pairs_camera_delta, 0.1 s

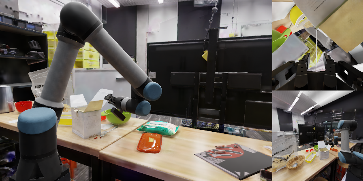R -160 58 1065, -69 -10 71, -53 -60 -60, 32. Camera 396, 2 -99 -12

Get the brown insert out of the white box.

position x=-31 y=-4 z=+32 rotation rx=-0.8 ry=-0.1 rz=+0.5
